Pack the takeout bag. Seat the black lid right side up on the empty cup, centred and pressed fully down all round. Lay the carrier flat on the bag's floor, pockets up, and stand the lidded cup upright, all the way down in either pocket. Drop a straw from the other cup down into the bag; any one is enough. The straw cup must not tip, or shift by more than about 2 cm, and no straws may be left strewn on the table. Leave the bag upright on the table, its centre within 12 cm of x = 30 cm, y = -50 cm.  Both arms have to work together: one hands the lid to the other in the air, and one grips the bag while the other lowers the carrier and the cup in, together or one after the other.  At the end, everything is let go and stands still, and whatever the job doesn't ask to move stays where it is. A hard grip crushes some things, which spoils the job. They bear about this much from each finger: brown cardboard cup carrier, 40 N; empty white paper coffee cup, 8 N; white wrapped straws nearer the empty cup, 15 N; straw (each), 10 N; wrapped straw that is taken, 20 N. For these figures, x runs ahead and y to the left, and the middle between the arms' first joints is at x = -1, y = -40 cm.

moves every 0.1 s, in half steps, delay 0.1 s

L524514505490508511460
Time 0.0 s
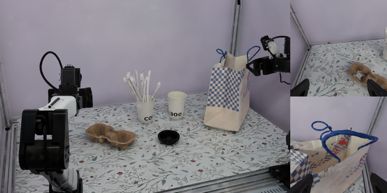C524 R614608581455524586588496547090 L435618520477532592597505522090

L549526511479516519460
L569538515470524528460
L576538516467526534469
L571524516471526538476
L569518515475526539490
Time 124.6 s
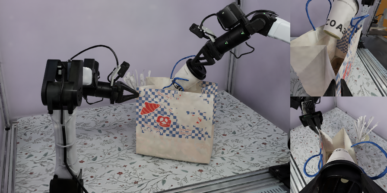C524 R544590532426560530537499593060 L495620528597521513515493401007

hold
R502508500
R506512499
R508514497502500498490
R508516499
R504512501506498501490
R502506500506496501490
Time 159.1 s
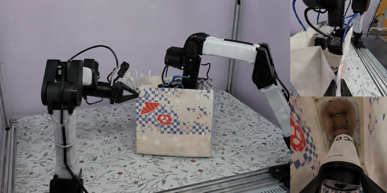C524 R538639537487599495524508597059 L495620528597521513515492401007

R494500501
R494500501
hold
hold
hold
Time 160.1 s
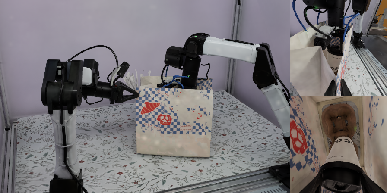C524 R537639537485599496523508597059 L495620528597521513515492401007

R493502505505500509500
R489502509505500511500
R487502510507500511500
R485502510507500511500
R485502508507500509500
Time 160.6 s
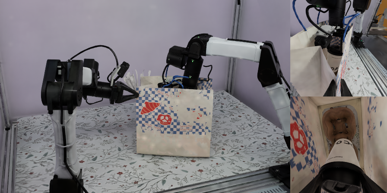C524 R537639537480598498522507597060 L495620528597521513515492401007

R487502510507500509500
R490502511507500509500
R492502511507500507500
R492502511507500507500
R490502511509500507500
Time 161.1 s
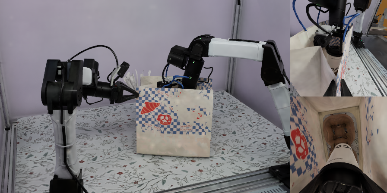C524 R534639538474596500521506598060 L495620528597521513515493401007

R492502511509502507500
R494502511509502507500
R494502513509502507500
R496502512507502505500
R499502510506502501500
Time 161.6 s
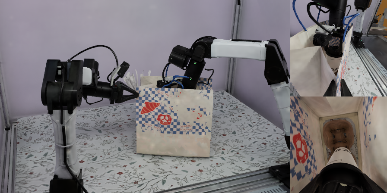C524 R533639539468595502520505598060 L495620528597521514515493401007

R499502510
R501502508
R503502508
R503502508
R503502508
R501502506
R501502506
R501502504
R501502504
R501502504
R501502504
R501502504
hold
R500502502502500500491
R500500502502500500491
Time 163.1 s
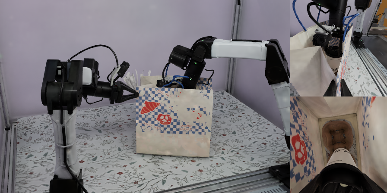C524 R533639539467594503520503598060 L495619528597521514516493401007

R500502502500500500491
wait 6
R500498500
R500494500
R500490500
R500486500
R502486500499500496490
R502484498497502494490
R504484497495502491490
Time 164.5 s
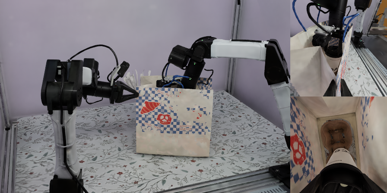C524 R533639540469595505521502598059 L495619528597521514515493401007

R509484493493502489490
R512484489491502489490
R512486487490502487490
R512486485488500486490
R512488483488500486490
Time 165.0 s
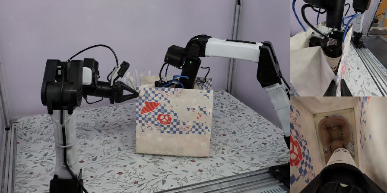C524 R533639541477597504522501598058 L495619528597521514515494401007

R513490482488498486490
R515490482488496486490
R511486481489496492490
R508486483490498497490
R506486483492498499490
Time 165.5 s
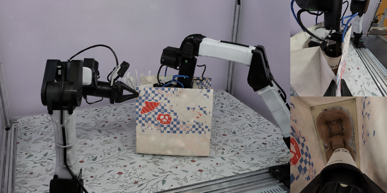C524 R534640541485599501522502598058 L495619528597521514515493401007

R504484484492498501490
R504484484494498501490
R502486486494498503490
R500490488
R497490492
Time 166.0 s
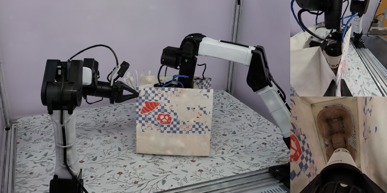C524 R535639540487599499521503598058 L495619528597521514515493401007

R497490494
R496490497
R498494498
R500494500
R500494500
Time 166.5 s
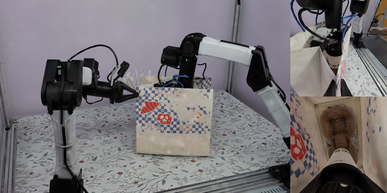C524 R535639539486599497521506598058 L495619528597521514515493401007

R500494500
R500494500
R502494500
R502496500
R502494500
R502496500
R502496500
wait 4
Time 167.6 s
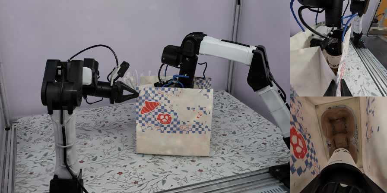C524 R535638539485599498521506598058 L495619528597521514515493401007

hold
R500506502500498498490
R501510504
R501514506500494498490
R501520506501490496490
R499522506501488496490
R499524508500488498490
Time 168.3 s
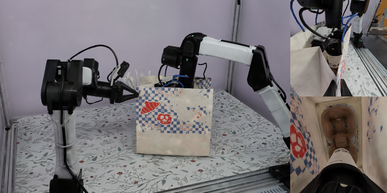C524 R535639539486599497518505598058 L495619528597521514515493401007

R499526508498490498490
R499530508498492498490
R499528508500494498490
R499526510
R499524510
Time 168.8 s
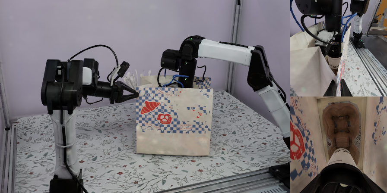C524 R535642539488599495512506599058 L495619528597521514515493401007

R499520510
R499518510
R499518510
R498518512
R498516512
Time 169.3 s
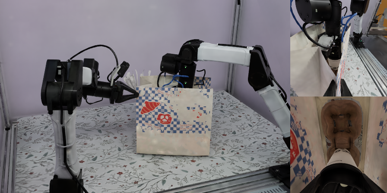C524 R535646538489599495511506599058 L495619528597521514515493401007

R498516512
R498518512
R498516512
R496518512
R496518512502504502490
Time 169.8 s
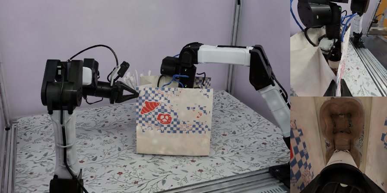C524 R536649538489599495511506599058 L495619528597521514515493401007

R496516512
R496516512
R496516512
R496516512
R496516512
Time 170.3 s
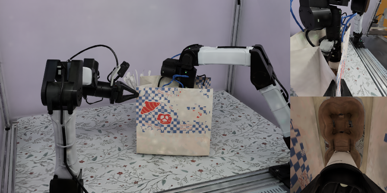C524 R536650538488599495511506599058 L495619528597521514515493401007

R496514512
R496514512
R496514512
R496514512
R496514512
R500500500500500500490
R500500500
hold
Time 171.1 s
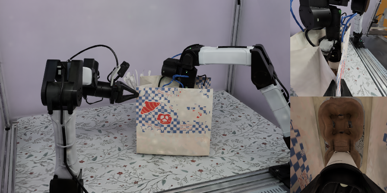C524 R536650538487599495512507599058 L495619528597521514515493401007

hold
R502506500
R504510499501500496490
R506514499
R508518499497500492490
R508520497497500492490
R510524497497500490490
R513528496496500487490
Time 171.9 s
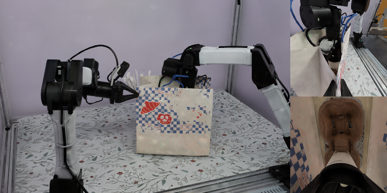C524 R536650538486599495512507599058 L495619528597521514515493401007

R515532496496500485490
R515532496496500485490
R515532496496500485490
R515532496496500485490
R515532496496500485490
R515532496496500485490
R513530496496500487490
R512530498496500487490
R512530498496500487490
R512530498496500487490
R512530498496500487490
R512530498496500487490
R513530496496500487490
R504514499499500494490
R498498500500500500490
R498500500500500498514
R500500500500500498510
R500500500500500498507
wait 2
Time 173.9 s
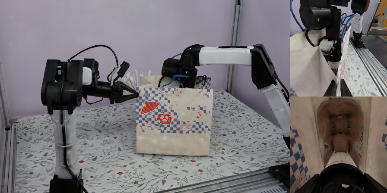C524 R536650539487599496512506599068 L495619528597521514515493401007

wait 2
R496488499498500502500
R494476501499500506500
R489466505500500516500
R485456506500500528500
R479448509501504536491
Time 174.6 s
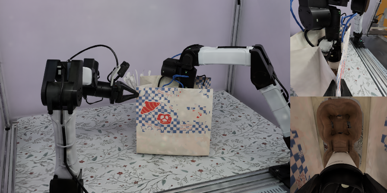C524 R535650539487599496512506599067 L495619528597521514515493401007

R474440511502508543491
R466432510504514545482
R460424511506522547482
R458418509505526549482
R460414511503530549491
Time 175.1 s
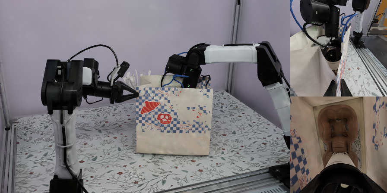C524 R534648541474596497519508598060 L495619528597521514515494401007

R466422510505522541491
R471432508504514533491
R473440508506508529490
R471444508506504529490
R473444508506504527490
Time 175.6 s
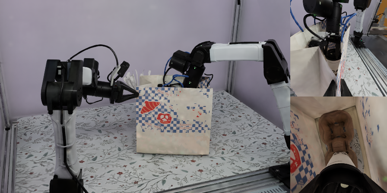C524 R533645541467594499528511595060 L495619528597521514516494401007

R473442508508502527490
R473444508509502525490
R475454509507500523490
R487480504503500510490
R493502505
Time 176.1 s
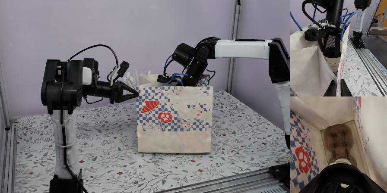C524 R530637542456590502528511595060 L495619528597520514515494401007

R496508503
R497508504
R497508504
R498508502
R498508502
R500508502
R500508502
R500508502
R500508502
R500506502
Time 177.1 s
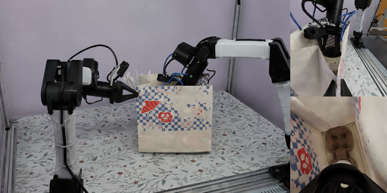C524 R530637542455589502528512595060 L495619528597521514515493401007

R500504502
hold
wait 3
R500504500501500494490
R502510500500500488490
R502516498496500483490
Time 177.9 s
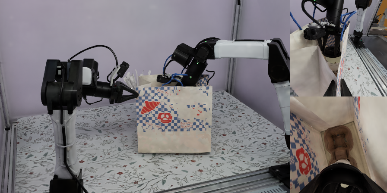C524 R529638543456590502528511595060 L494620528597522514516492402007

R507518493495500479490 L502498500
R510520487493500477490 L506496497
R512522483491500475490 L506496497
R511526481492500473490 L507496495
R511530481490502472490 L507496495
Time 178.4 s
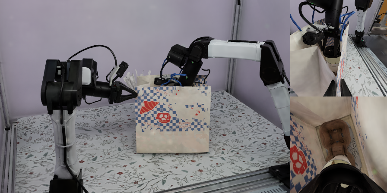C524 R529640544465594502528509596060 L494620529596522516518493402007

R511532481490502472490 L507498495
R509536481487504474490 L507498495
R507538479487504474490 L507498495
R500500500500500500490 L507498495
R500500500500500500490 L507498495
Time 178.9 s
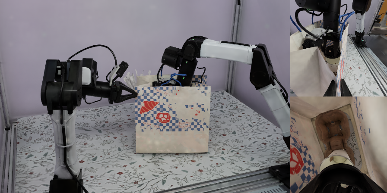C524 R531642544477597500529507596060 L494620529596522516518494402007

L505498495
R499498494 L505498495
R499498494 L503498496
R499498494 L503498496
R499498492498494502490 L503498496
R499500492498490500490 L503498496
R499500490498486500490
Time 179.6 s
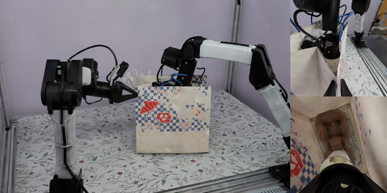C524 R530642544477597500528507596060 L494620529596522515517493402007

R499502490498484500490
R498504488496484499490
R500508488497484496490 L494498501
R502514486495486493490 L491498505
R504516486495488491490 L491500505
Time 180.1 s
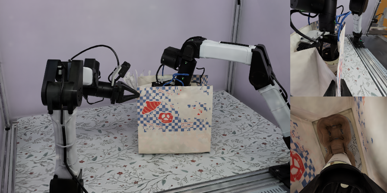C524 R529642544475597499524507597060 L496620527597521513515493401007

R506518483493490489490 L491500505
R507518481494490487490 L491500505
R509518479492490487490 L491500505
R513520478492492485490 L493500505
R517520476492492483490 L496502503
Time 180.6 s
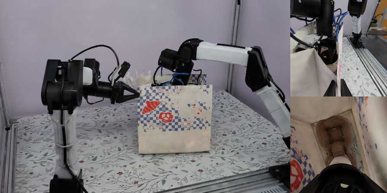C524 R527644545475597498523508597060 L496619527597521513514493401007

R520520474492492483490 L496502503
R521516477492492483490 L496502503
R523512477492492485490 L497502504
R523508477494492485490 L497502504
R525506477494492487490
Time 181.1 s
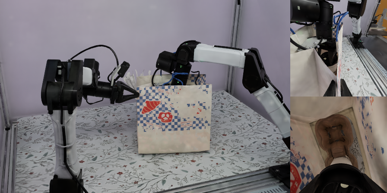C524 R526646545477597497523508597060 L495619527597520513514493401007

R525506477494492487490
R525506477494492487490
R525506477494494487490
R521506481493494489490
R514504484495496491490
R510502489497498496490
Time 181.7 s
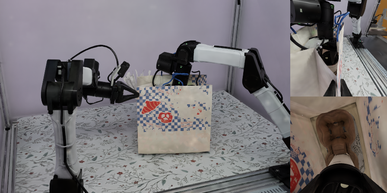C524 R528647543481598495521509597060 L495619527597520513514493401007

R505502493
R503500496
R503500496
hold
hold
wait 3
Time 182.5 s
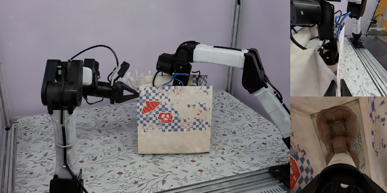C524 R529647542483598494520510597060 L495619527597520513514493401007

R498496500
R498494500
R498494502
R498494502
R498494500
R500494500
R500494500
R502494500
R504496501500500498490
R504498501
R504498501
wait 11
R504498501
R506500501
R506500501502500498490
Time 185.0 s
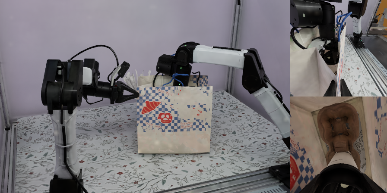C524 R530648542484598493520510597060 L495620528597521513515493401007

R504500503
R499502504
R499506504
R497508504
R497510504
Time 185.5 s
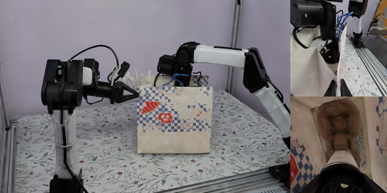C524 R531648541485599493521510597060 L495620528597521513515493401007

R496510503
R496514503
R496512503
R496512503
R496512503
